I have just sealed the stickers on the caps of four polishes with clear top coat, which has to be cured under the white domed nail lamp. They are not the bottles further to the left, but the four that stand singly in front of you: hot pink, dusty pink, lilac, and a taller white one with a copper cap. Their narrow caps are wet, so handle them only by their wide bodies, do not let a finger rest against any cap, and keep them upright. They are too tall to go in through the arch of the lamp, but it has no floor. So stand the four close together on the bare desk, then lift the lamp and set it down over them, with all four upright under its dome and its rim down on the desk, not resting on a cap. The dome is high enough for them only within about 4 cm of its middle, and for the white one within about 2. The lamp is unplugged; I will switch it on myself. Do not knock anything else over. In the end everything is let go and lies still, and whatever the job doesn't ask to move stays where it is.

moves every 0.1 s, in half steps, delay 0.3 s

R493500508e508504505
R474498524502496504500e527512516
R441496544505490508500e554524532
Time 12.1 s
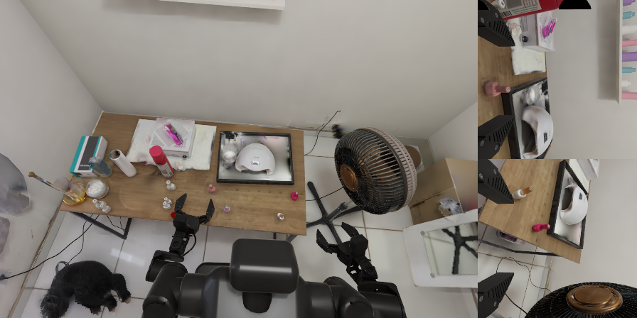C563 R601758308477557579597503526108e597711173 L467759342520524595598501479108e437737196

R418498557505486510500e577530549
R398506557499482510500e594534570
R389512549496480506500e603530587
R388518533494476500500e602520597
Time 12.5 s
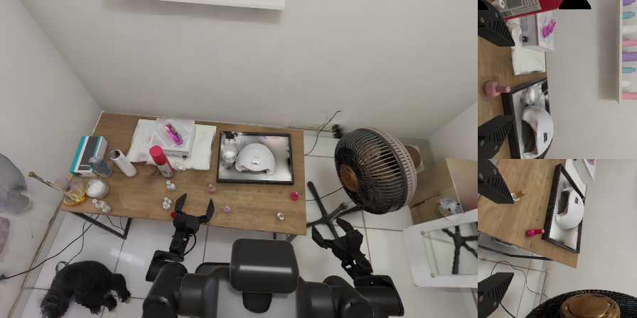C563 R591758315471554579595507530108e606714179 L467759342520524595598501479108e437737196

R397530511488474493500e598506603
R416538495487476487500e587496606
R441540484487478481500e574484597
R463542478487482479500e559480584
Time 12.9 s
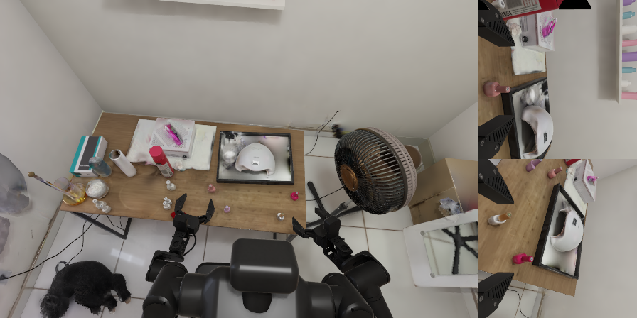C563 R570762322461559571590509542108e624718196 L467759342520524595598501479108e437737196

R483532481491486481500e542480565
R493520486495492488500e525486540
R498510494498498494500e511494517
R498504498
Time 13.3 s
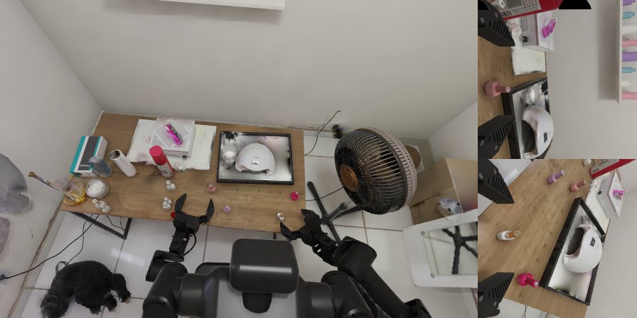C563 R562770318461569561585501553108e637715212 L467759342520524595598501479108e437737196

hold
hold
hold
R496518506500500500493
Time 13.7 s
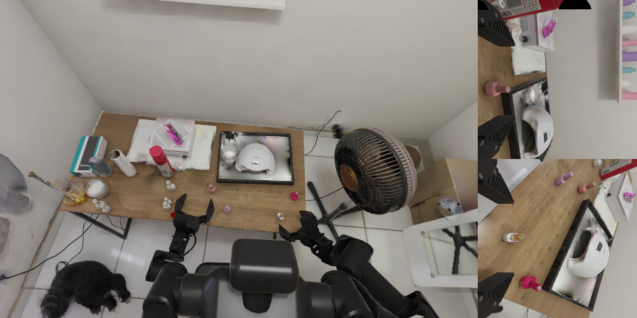C563 R562771317462571560585500553108e639714216 L467759342520524595598501479108e437737196

R491536511500500500493
R487554513498500502486
R485562517498498502486
R485566517498498500486
R483562519500500500486
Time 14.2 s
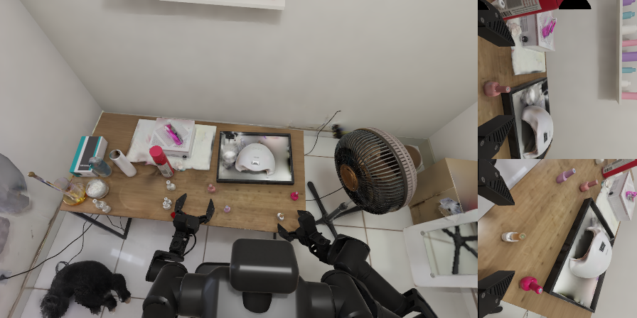C563 R561777320463571560585499553100e638717218 L467759342520524595598501479108e437737196

R485548515500500502486
R487538509500500502486
R494520506500500500486
R496506500500500502486
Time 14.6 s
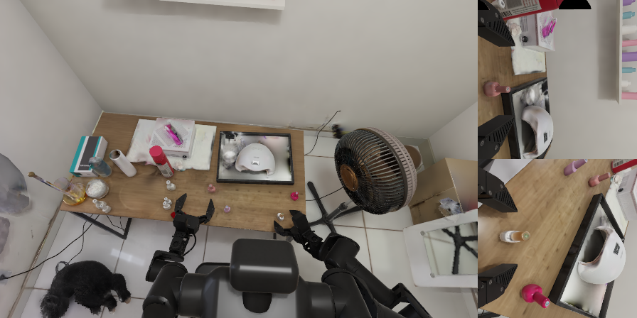C563 R558790323462571559584500554082e636722221 L467759342520524595598501479108e437737196

R500500502500500502486
R502502500500500500486
R502500500500500500486
R500500500500500500486
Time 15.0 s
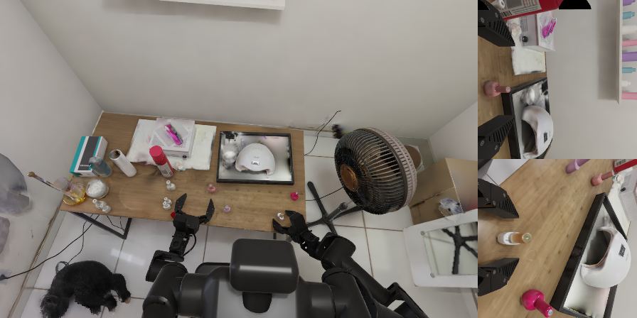C563 R557792324462571560584500554067e634724222 L467759342520524595598501479108e437737196

R500500500500500500486
R500500500500500500486
R500500500500500500486
R500500500500500500486
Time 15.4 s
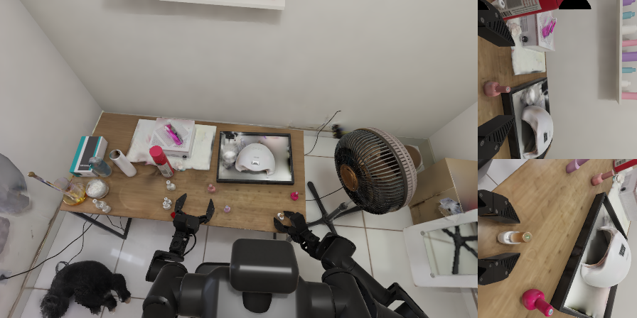C563 R557792324462571560584500554048e635724222 L467759342520524595598501479108e437737196

R500500500500500500486
R500500500500500500486
R500500500500500500486
R500500500500500500488
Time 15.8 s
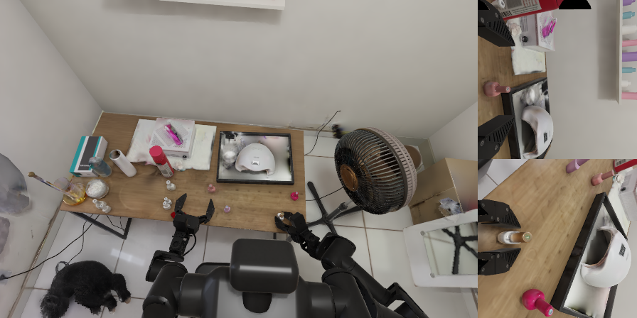C563 R557792324462571560584500554030e635724222 L467759342520524595598501479108e437737196

R500500500500500500493
R500500500500500500493
R500500500500500500493
hold
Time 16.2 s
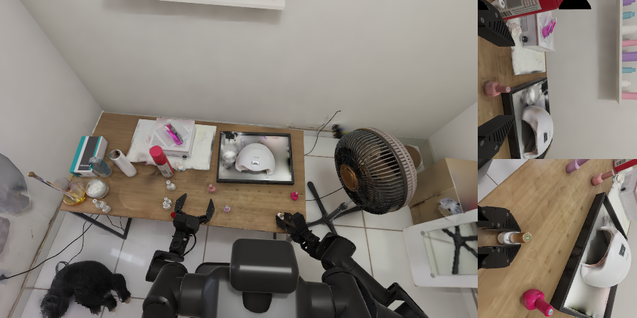C563 R557792324462571560584500554021e634724222 L467759342520524595598501479108e437737196

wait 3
R488486503
R476470506500502500490
R449474517502504500490
R432486524502506502504
R420492523
R422496525502504502490
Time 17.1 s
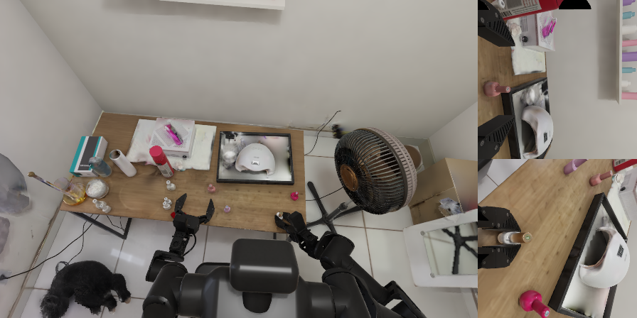C563 R554790325464572560585499552021e630729225 L467759342520524595598501479108e437737196

R424498525502506500490
R426496521500504502504
R453494515
R461496513502502502490
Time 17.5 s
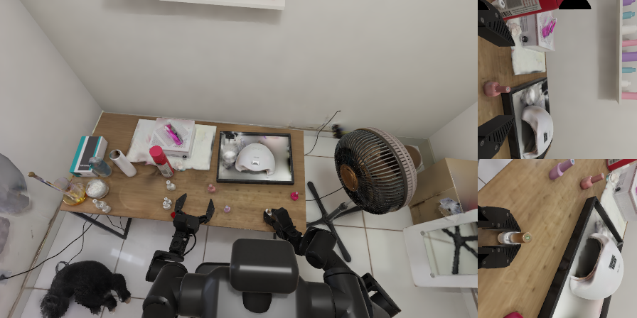C563 R541789328466571561587499549021e620740230 L467759342520524595598501479108e437737196

R461500513
R457500509500502502504
R469498510
R473500508500502500490
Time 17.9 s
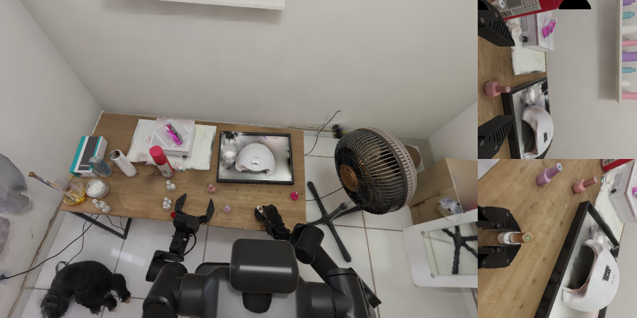C563 R530789331467571562588500547021e609747235 L467759342520524595598501479108e437737196

R480500507
R482498505500502500504
R486498505
R486498505500500500490
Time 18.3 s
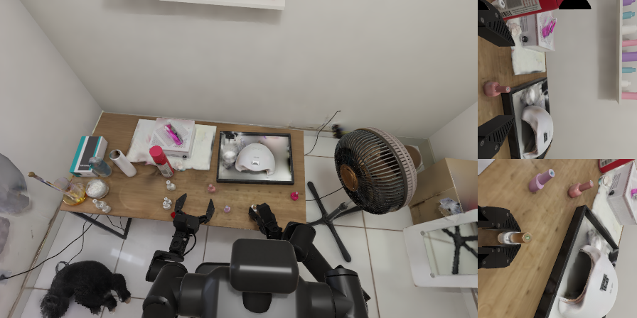C563 R525789333468571563589500546021e603750237 L467759342520524595598501479108e437737196

R488500505
R488500505502500500504
R490498503
R494498504
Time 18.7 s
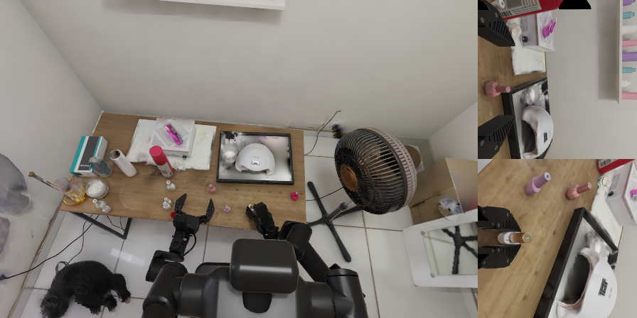C563 R522789334468571563589500545021e600751238 L467759342520524595598501479108e437737196

R496498504500502500490
hold
R498498500500500500504
hold
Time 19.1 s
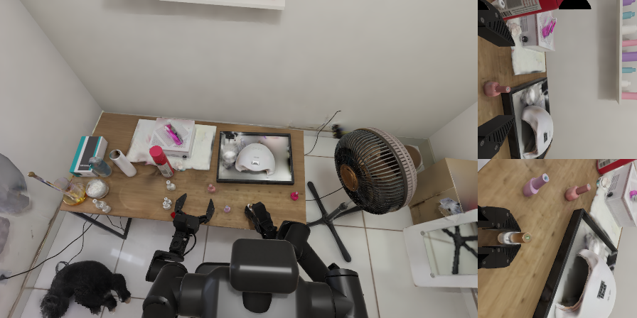C563 R521790334469571563589500545021e599751238 L467759342520524595598501479108e437737196

R500498502500500500490
R496504502
R494510502500500500504
R492512499
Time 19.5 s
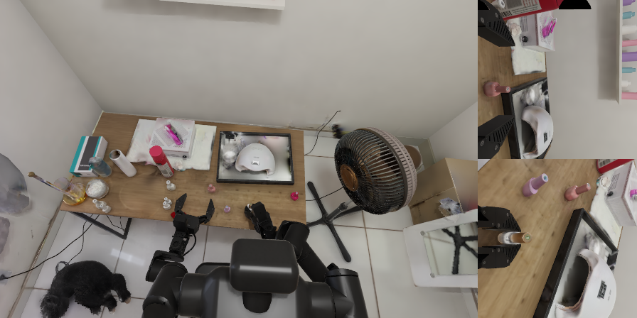C563 R521789334469571563589500545021e598751239 L467759342520524595598501479108e437737196

R492510501500500500490
R494506502500500500515
R496502500500500502516
R498500500500500502513
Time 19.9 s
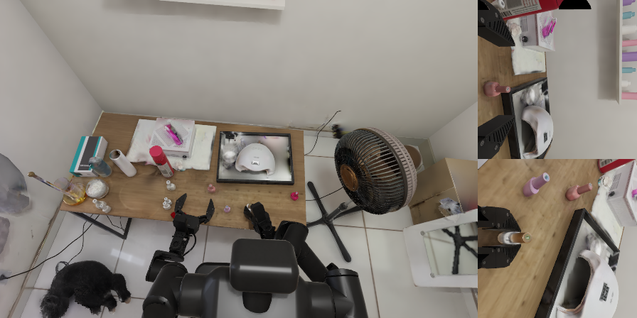C563 R520792334469571563590499545021e598752239 L467759342520524595598501479108e437737196

R500502498500500500505
R505484490
R509464483
R527438482500496500500
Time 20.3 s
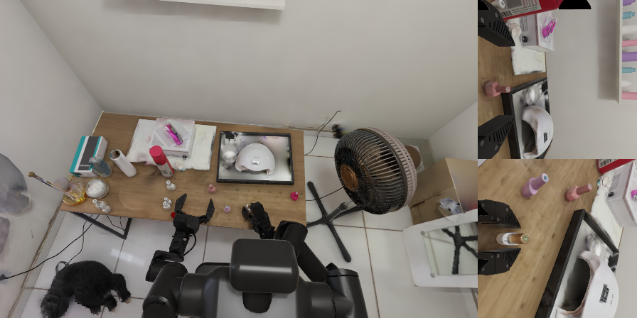C563 R520791335468571563590500545035e598752239 L467759342520524595598501479108e437737196

R541426481502494500500e528490500
R561422492504494500500e542486505
R567428494502492500500
R570440505502494500500
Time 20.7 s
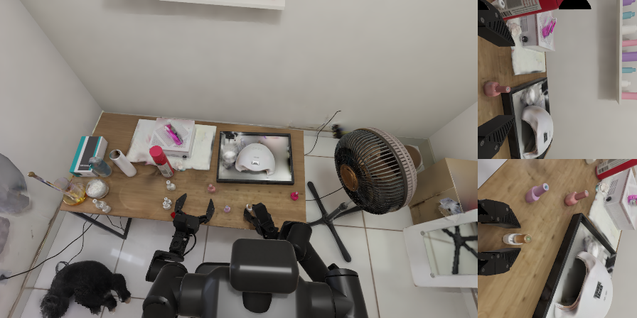C563 R524781330467571562588500547035e600751238 L467759342520524595598501479108e437737196

R567454510502494498500e571466521
R569472519502494498500e597448522
R572480529502494498500
R570492529502496498505
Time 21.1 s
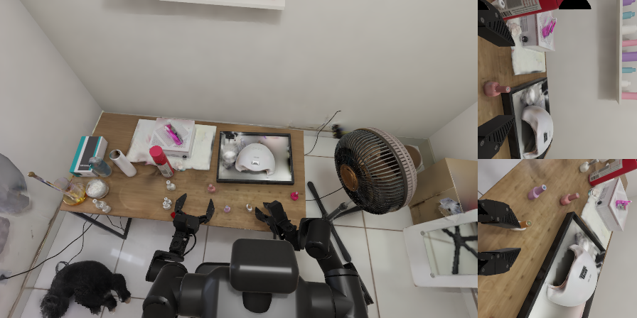C563 R535770328461571559585502553035e610746239 L467759342520524595598501479108e437737196

R568496531502496498505e578434497
R568504527500496496500e574432497
R570504529500496496500
R566506526498494498500
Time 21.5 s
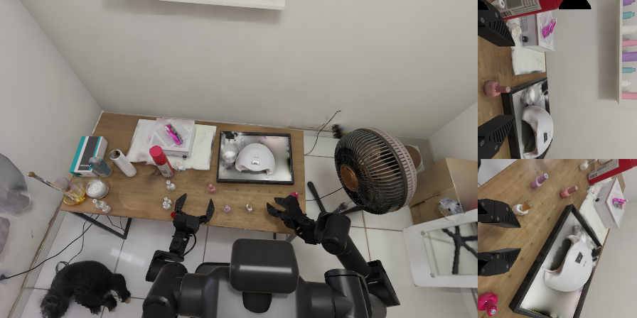C563 R548766334458570558582501557038e626736241 L467759342520524595598501479108e437737196

R568508529498496498500
R568512529500496498500
R563516524500496498500
R541514513
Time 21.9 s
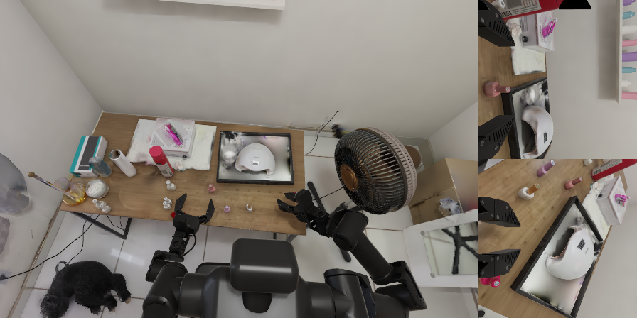C563 R559767339457571556579501561039e636725239 L467759342520524595598501479108e437737196

R533512512500498500500
R531512514
R537516512498498498500
R528512508
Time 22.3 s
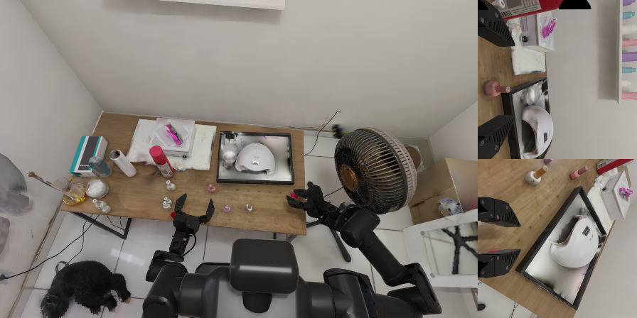C563 R569769344454570555577500564039e641718238 L467759342520524595598501479108e437737196

R523508510
R518506507
R514506507500498500500
R512504505
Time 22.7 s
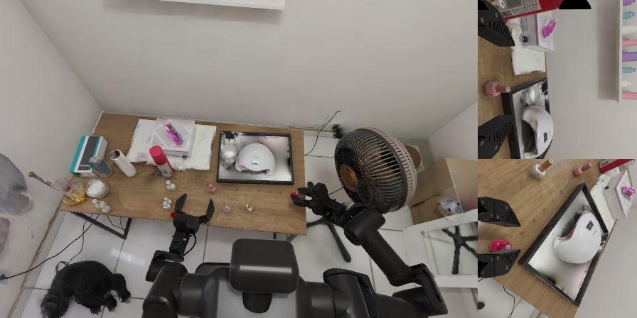C563 R575771346454571554576500565039e643715237 L467759342520524595598501479108e437737196

R512506503
R512506503
R512504505
R508502505
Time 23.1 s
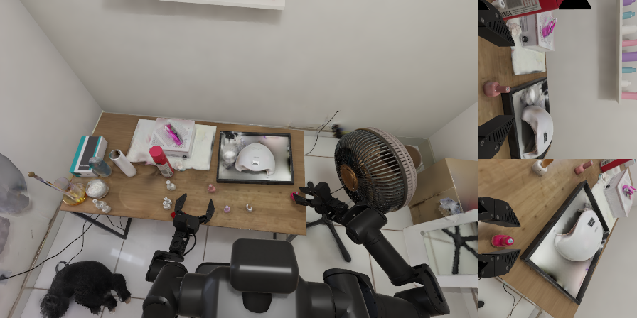C563 R577772347454571553576500565039e643714237 L467759342520524595598501479108e437737196

R504502502
hold
hold
hold
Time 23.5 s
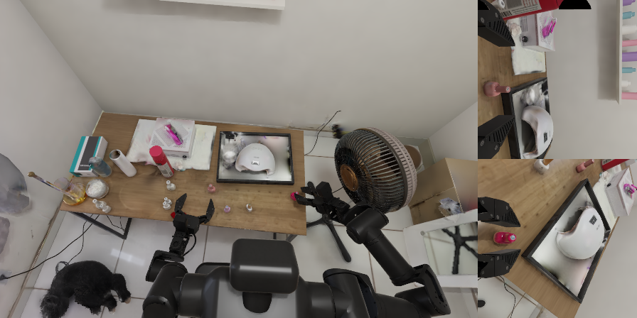C563 R579773348454571553576500565039e643714237 L467759342520524595598501479108e437737196

R498516502
R496532502
R492550501500504500500
R492560503500506502500
R490562503500506502500
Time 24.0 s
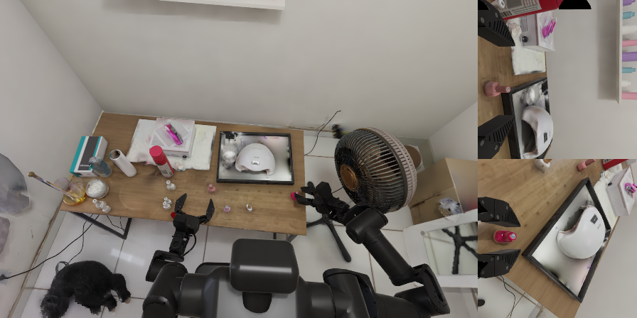C563 R579776348454571554576500565039e642715237 L467759342520524595598501479108e437737196

R492558503500506500500
R490544503
R492534503498502502500
R496516504500502502493
